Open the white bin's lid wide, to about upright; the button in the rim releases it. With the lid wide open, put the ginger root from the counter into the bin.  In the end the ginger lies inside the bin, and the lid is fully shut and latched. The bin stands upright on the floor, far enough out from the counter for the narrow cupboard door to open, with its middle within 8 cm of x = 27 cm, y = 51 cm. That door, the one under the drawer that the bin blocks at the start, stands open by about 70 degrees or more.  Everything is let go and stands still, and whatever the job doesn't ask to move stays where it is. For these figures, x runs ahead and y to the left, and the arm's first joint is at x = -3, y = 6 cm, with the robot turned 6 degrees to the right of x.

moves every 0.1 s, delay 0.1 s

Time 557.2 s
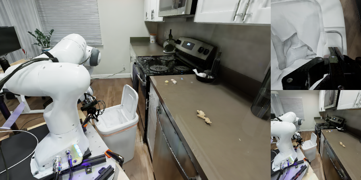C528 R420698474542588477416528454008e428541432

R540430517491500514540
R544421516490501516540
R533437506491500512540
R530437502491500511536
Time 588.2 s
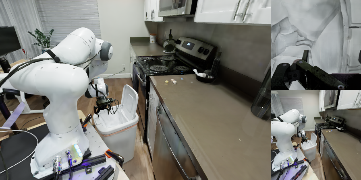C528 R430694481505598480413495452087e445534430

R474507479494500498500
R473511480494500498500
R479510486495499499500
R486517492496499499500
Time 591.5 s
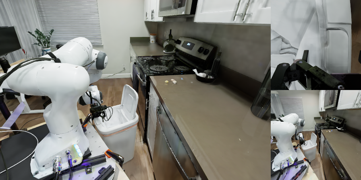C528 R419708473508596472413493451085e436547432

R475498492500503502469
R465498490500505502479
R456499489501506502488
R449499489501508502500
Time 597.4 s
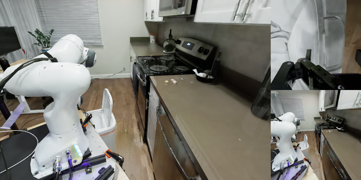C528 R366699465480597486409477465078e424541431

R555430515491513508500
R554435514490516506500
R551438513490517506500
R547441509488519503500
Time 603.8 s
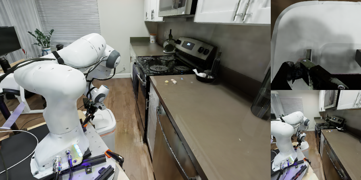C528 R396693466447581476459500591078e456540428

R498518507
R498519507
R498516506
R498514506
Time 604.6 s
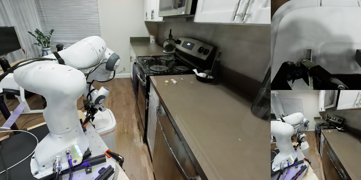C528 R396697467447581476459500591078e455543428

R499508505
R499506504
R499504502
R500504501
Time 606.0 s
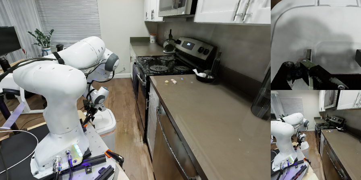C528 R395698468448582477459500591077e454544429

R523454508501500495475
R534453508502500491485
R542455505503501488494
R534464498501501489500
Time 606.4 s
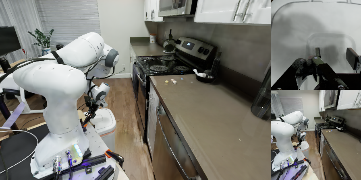C528 R401691475451585480459497591050e454538428

R535471497501501489500
R538476498501501488500
R544479501502502486500
R536481498501502489500
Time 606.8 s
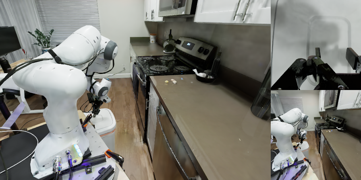C528 R411686479460590484459497591050e452530428

R537480499502501488500
R539480500502501488500
R545480502502501486500
R536481499501501489500
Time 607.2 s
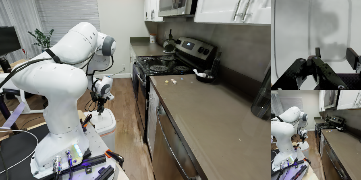C528 R422684483469594488459498591050e450526428

R536481500502502489500
R538481501502502489500
R544481502503502487500
R536482498501502490500
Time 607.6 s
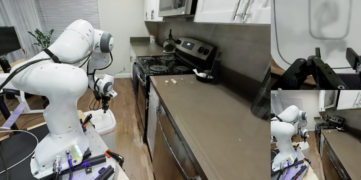C528 R433682488480598493459498591050e447523427

R536482499502502490500
R538482501502502489500
R544482503503503488500
R535484500501503490500
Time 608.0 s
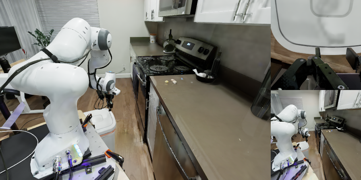C528 R445679492490599497459498591050e445521427

R535485501502503490500
R538485504502503490500
R543485507503503488500
R535487503502503491500
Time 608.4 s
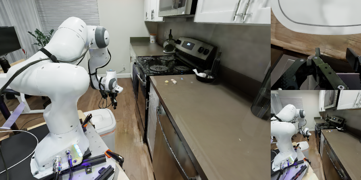C528 R455677496501600501459499591050e441520428

R536488504502503491500
R539489505503503490500
R545489507504503489500
R537493504502503491500
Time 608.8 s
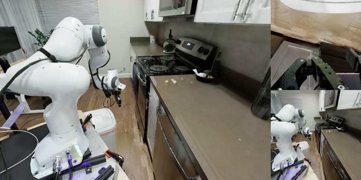C528 R466673500511599506459499591050e439520428

R538495504502503491500
R541497506503503490500
R547497508504504489500
R538500504503504491500
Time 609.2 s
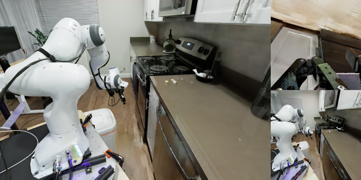C528 R477669504521597510459500591050e436521428

R540500505503504491500
R542500506503503490500
R549498508504503489500
R541500504503503491500
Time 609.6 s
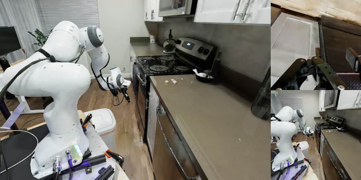C528 R487667509530594514459500591050e434525429

R542501505503504491500
R545501505504504490500
R549500507504504489500
R543502504503504491500
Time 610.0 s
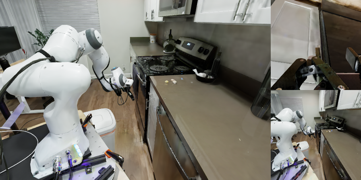C528 R497665514540590518459500591050e432530430

R540503502503504492500
R537504500503504493500
R535503498503504494500
R533504497502504495500
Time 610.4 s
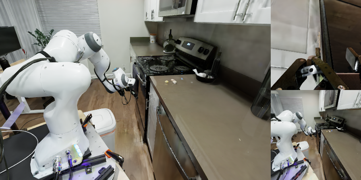C528 R506663518547586521459500591050e431535431

R530504495502504496500
R528505493501504497500
R526505492501504497500
R525505491501505497500
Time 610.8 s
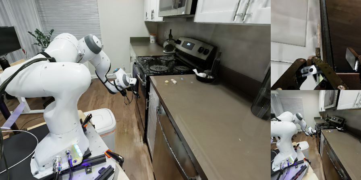C528 R510663520551583523459500591050e431539432

R525505491501505498500
R525505490501505498500
R523505489501505499500
R521505487500505499500
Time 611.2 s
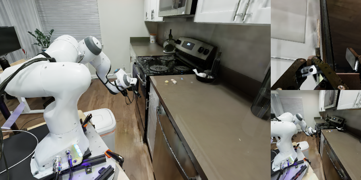C528 R513662522553581524459500591050e431541432

R519506486500505500500
R517506485500505500500
R517506485500505500500
R517505485500505500500
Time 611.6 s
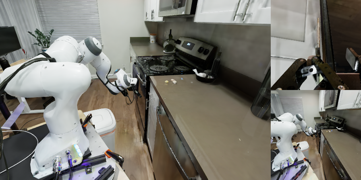C528 R514662522554581524459500591050e431542432

R515505486500504501500
R511504489499503501500
R506502493
R501500496
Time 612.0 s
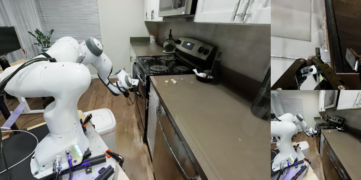C528 R518664519555580522462500593050e432543432

R496500499
R494500500
R495499500
R497498500
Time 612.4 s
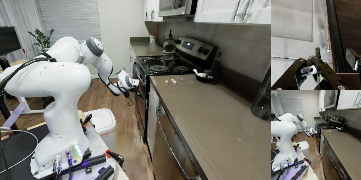C528 R518664518555580522463500593050e433543432

R498497500
R499497499
R500498498
R500499497
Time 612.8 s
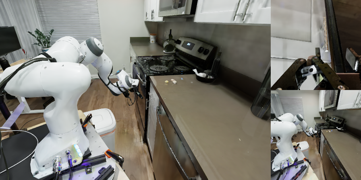C528 R517664519555581522463500593050e433542432

R501500497
R500500497
R500500498
hold
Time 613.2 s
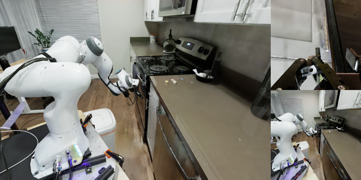C528 R518664518555581522463500593050e433542432

hold
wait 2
R508513502
R516525505
R520530507
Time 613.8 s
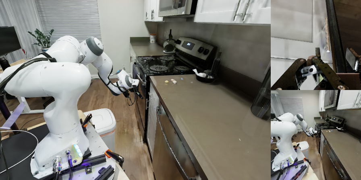C528 R518664518554581521464500593050e434542432

R524536512
R524538515502498499500
R521537517502497498500
R515532517502497498500
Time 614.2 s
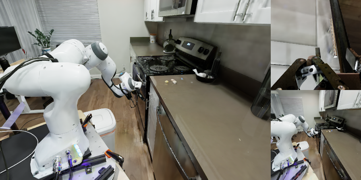C528 R524671517554582520465501594050e439548431

R512529517501497498500
R508526517501498499500
R507523516
R506521515502498499500
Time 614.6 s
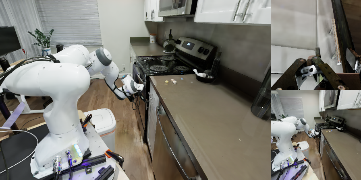C528 R528676519554582520464501593050e444556430

R506520513502497499500
R505521511501497499500
R504521510
R502520510
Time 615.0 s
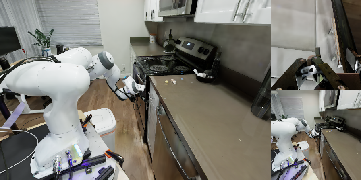C528 R530679520554582520464501593050e447560429

R500517510
R498515509e512520492
R497514508e510517493
R497512507
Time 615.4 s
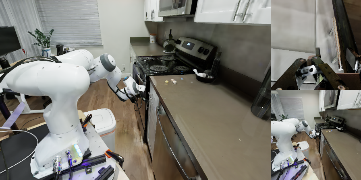C528 R531681521554582520463501593050e449562428

R498511506
R496510507
R495507508
R496503508
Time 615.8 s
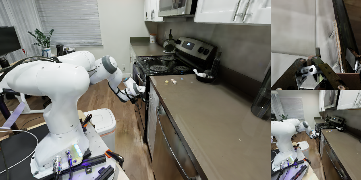C528 R531683521554582521463501593050e451564427

R499499506
R501496504
R503496501
R503496499
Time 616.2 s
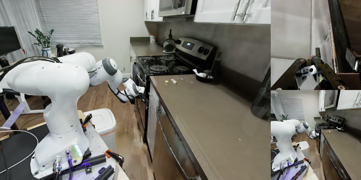C528 R530684523554581522462500592050e451567426

R502498498
R500499498
hold
hold
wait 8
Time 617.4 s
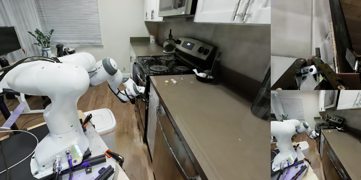C528 R531684523554581522462500592050e451567426

hold
R500498500500501500460
R501498500501501500460
R501498500500500500460
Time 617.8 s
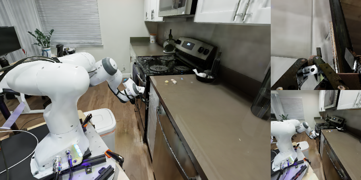C528 R530684523554581522462500593042e451567426

R500499500500500500463
R500499500500500500472
R499499500500500500482
R503500497500501500491
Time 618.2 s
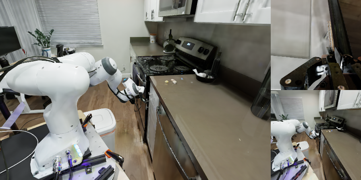C528 R530683523555581523462500592010e450566426

R503500497500501500490
R503500497500501500490
R503500497
R503500497
R503500497
R503500497
R503500497
R503500497
R503500497
R503500497
R503500497
R503500497
R503500497
R503500497
R503500497
R503500497
R503500497
R503500497
R503500497
R497500497500499501490
R490500496499497501490
R476500491499491502490
R463499487498486503490
R454500481497482504490
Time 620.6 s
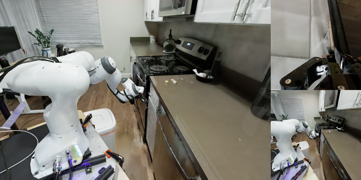C528 R527683523554581525459499591010e449564427

R448500476496480505490
R451500476495482505490
R451500472494482506490
R451500469493481506490
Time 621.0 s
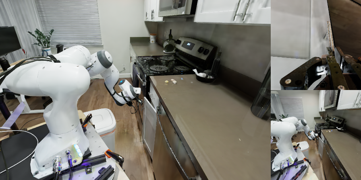C528 R516683518547582532444499583010e444556430

R456500471494483506490
R457500467493482506490
R458500464492481507490
R462500467492482507490
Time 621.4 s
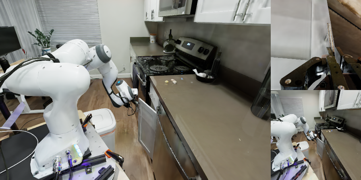C528 R505683511538586535432500573010e443547431

R464501464492482507490
R465501462492481507490
R470501465493482506490
R471501462492482506490
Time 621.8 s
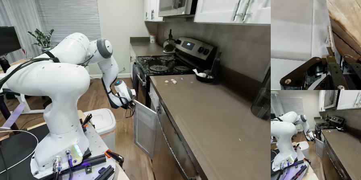C528 R495683501527590534421501561010e445539430

R472501460492481506490
R476501463492482505490
R478502460492482505490
R479502459492481505490
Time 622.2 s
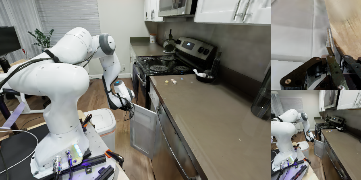C528 R487683490518594530412501548010e450532429

R482502463493482504490
R484502461493481504490
R486502459493481503490
R488503463494482503490
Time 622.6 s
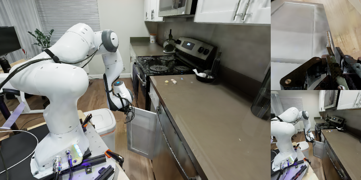C528 R482683478510596525406501533010e455527427

R490503461495481502490
R492503463495481502490
R493503466496482502490e517495492
R495503477497486501490
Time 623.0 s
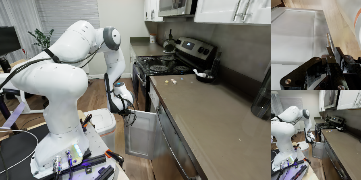C528 R479683465504598519402501517010e458524425

R497503482498488501490
R497503487499489501490
R497503489499490501490
R497503491500490501490
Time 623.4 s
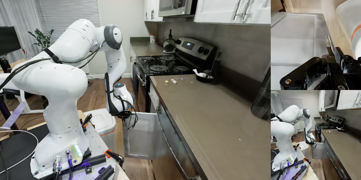C528 R478683457502599515400501508010e460522423

R497503493500491501490
R497503495501491501490e510502497
R497504496501492501490e510502497
R497504497501492501490
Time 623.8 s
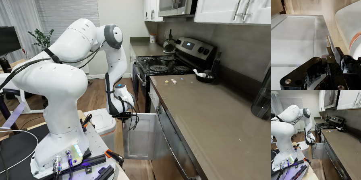C528 R479683453502599514400501503010e461521423

R496504498500493501490
R496504502501494501490
R495504506501495501490
R495504508501495501490
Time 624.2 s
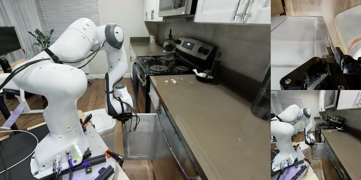C528 R479683449501599513400501499010e462521422

R495504509502496501490
R495504509502496501490
R495504510502496501490
R495504510502496501490
R495504509502497501490
